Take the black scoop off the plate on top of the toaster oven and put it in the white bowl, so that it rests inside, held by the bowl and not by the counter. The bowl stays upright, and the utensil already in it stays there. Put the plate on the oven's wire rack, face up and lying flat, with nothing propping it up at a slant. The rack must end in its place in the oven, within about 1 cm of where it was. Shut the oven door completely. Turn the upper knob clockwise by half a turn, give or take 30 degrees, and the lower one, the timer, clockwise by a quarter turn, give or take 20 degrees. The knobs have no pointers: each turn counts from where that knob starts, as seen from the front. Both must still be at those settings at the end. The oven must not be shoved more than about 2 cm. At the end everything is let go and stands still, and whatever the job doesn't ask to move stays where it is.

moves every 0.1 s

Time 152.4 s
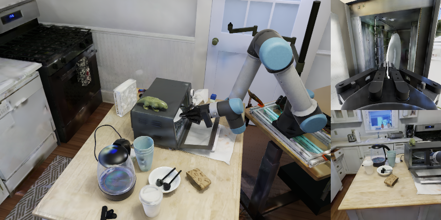C536 R520707527413541529462409514004

R490506504
R492506503
R494506502
R495505502
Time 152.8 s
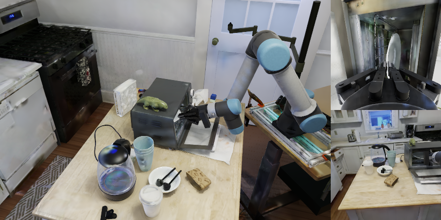C536 R518709528413541529462409514004

R496504502
R497503502
R498502501500500500514
R498501501500500500513
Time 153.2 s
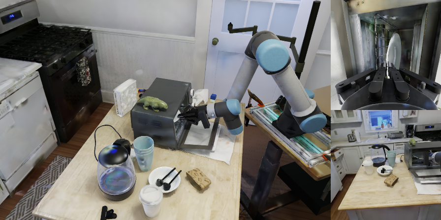C536 R517709528413541529462409514004

R499501501500500500513
R499501501500500500513
hold
hold
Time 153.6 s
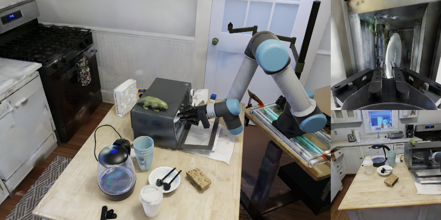C536 R517710528413541529462409514017

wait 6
R504497498
R509495497
R518489494
R527483491
R537474488500500500483
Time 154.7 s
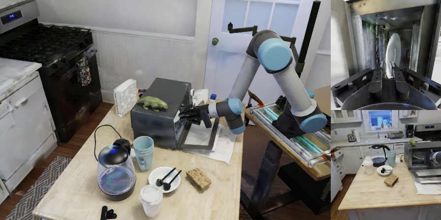C536 R520708527413541529461409514017

R545467485500500500483
R550463483500500500483
R553460482
R542469486
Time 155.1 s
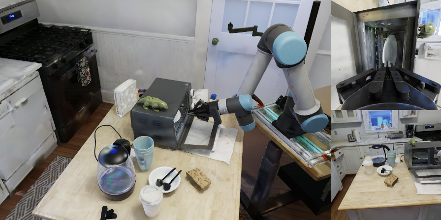C536 R531700524413541529461409514001

R530479490
R518488494
R510494497
R505497498
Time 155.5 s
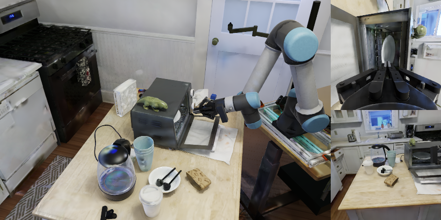C536 R536696522413541529462409514001

R503498499
R502499499
hold
hold
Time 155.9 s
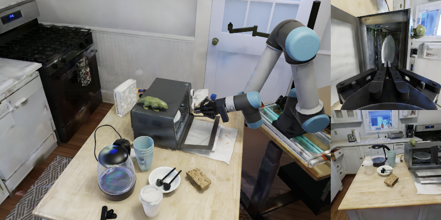C536 R537695522413541529461409514001

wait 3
R500503496499500499499
R503511486497502497499
R509523470494504494499
R516534453491506491499
R526544437491509488499
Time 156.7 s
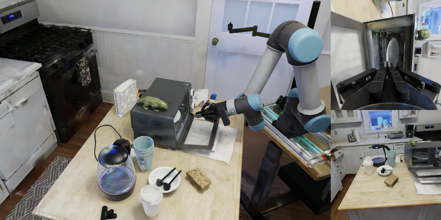C536 R539700515416546529458411519001

R536549425492511487499
R547550418495512487499
R554546417498512489499
R558538421501511493499
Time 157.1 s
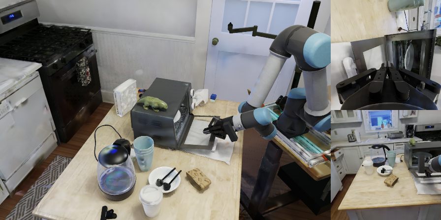C536 R549712496425557534451418528001

R557529429504509496499
R551521441505507499499
R540513456505505501499
R526508472504503501499
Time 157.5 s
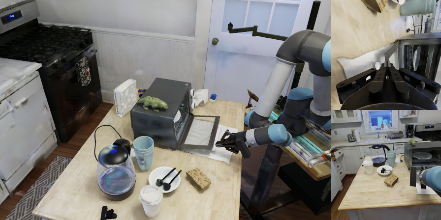C536 R562717482428557540451418529001

R515504483
R507503491
R503502496
R501502498
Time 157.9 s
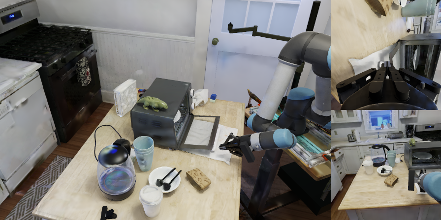C536 R564718479429556542452417528001

hold
hold
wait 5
R498505500
R497511501
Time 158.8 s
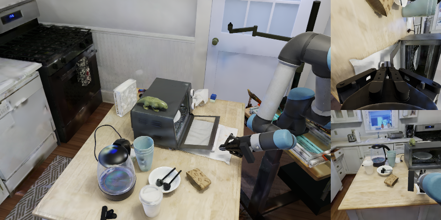C536 R564719478429556542452417528001

R497517501
R496520501
R495522502
R494522502
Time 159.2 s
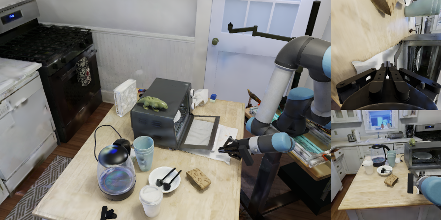C536 R564722478429556542452417528001

R491521503
R488519504
R488514504
R486510505
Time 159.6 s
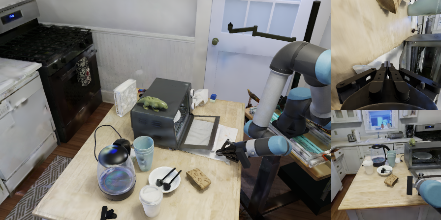C536 R561728479429556542452417528001

R485507506
R485505506
R485503505
R487502504
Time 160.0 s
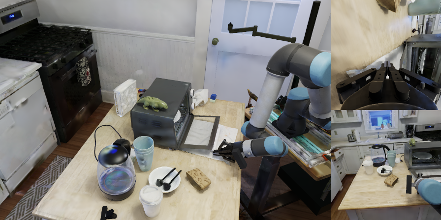C536 R558729480429556542452417528001

R489501504
R492497503
R494493502
R496487502
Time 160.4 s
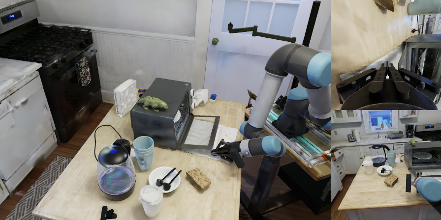C536 R556729481429556542452417528001

R496481502
R493472503
R490464504
R485456505500500502499
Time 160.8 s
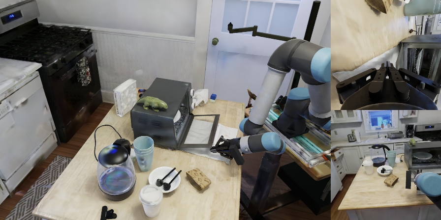C536 R555723481429556542451417528001

R480450507501500503499
R474447509502500504499
R469446511502500505499
R464448513502500505499
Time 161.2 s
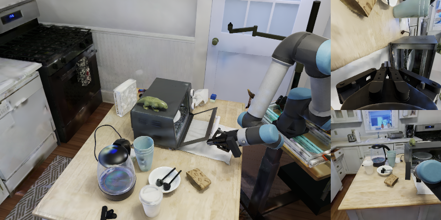C536 R549712483427553543454415526001

R461450514502500505499
R457453515503500505499
R454456516503500505499
R452458517503501505499
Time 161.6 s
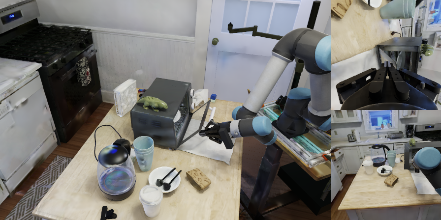C536 R539701486425549544457413524001

R451460517503501505499
R463469513502500504499
R475478510501500503499
R486487506
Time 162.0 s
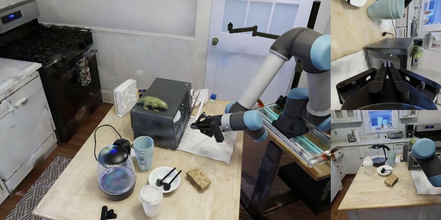C536 R530694490424546545460411523001

R493492504
R496495502
R498496501
R499497501
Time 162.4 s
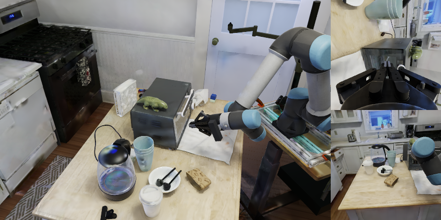C536 R529693490423546545460411523001

R499498500
hold
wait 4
R500503506499501500499
R499512522496504502499
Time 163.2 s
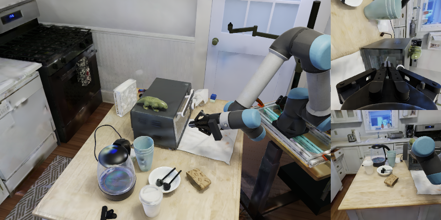C536 R528692491423545545461411523001

R498524547491508504499
R499537575486513506499
R504549601482517509499
R513555621478521511499
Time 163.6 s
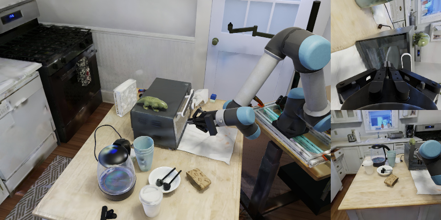C536 R528699506425546547468412536001

R513545598482517509499
R523544605481519511499
R533541607481520513499
R544538612480522515499
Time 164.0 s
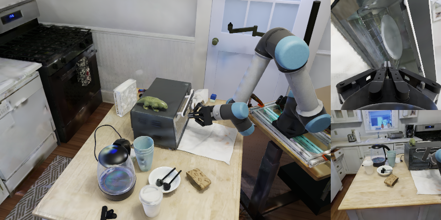C536 R532709532428547552484417554001

R552534609480522516499
R555527598481521516499
R552519579484518514499
R542513557488514511499
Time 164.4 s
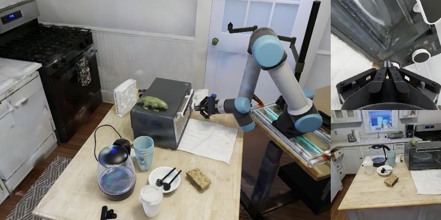C536 R544715556431546557506426567001

R529509536492509507499
R518506520496505503499
R510505510498503501499
R506504504
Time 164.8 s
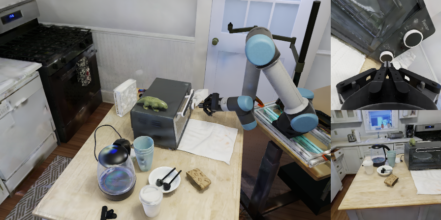C536 R549716563432545559514430570001

R504504502
R503504501
R502503500
R502503500
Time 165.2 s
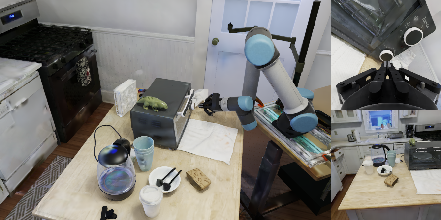C536 R550717563433545559514430570001

hold
hold
hold
hold
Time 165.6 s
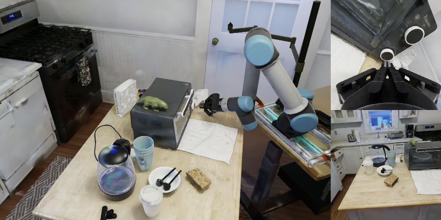C536 R550718563433546559514430570001

hold
hold
R497499500500499500540
R495500501500499500540
R491500502500499500540
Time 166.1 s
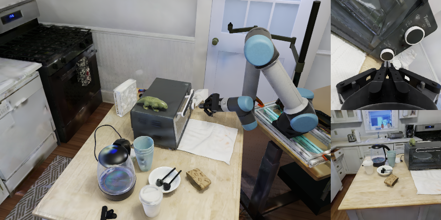C536 R550718563433546559513430570008

R489501504500500500540
R486501505500500500540
R484502506500500500530
R483503507500500500518
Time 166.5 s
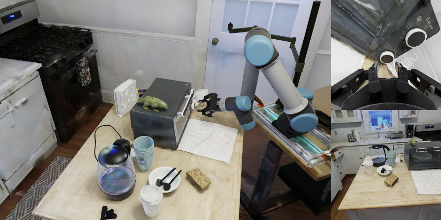C536 R547718564433546559513430570047

R482503507500500500517
R483503506500500500506
R484503506
R487502505
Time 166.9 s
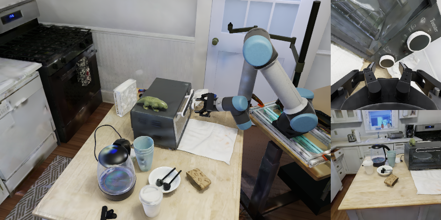C536 R543718566433545559514430570058

R489502504
R493501503
R495501502
R497501501500500500460
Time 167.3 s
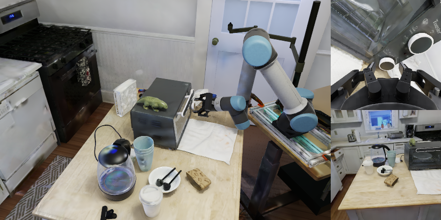C536 R541719566433545559514430570058

R498501501500500500460
R498501501500500500460
hold
R499500500500500500460
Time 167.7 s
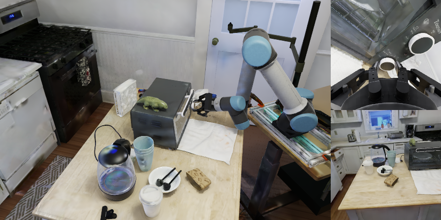C536 R541719566433545559514430570040

R499500500500500500460
R499500500500500500460
R499500500500500500460
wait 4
R500500500498500501490
R500499500496500501490
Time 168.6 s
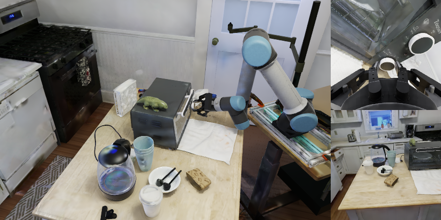C536 R541719567433545559514430570040

R500499500493501502490
R500499500490501503490
R500499500486502504490
R500499500483502505490
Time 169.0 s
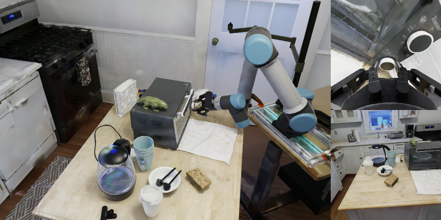C536 R541719567432548556516436575040

R500499500479503507490
R500499500476503508490
R501499500474503509490
R501499500473503509490
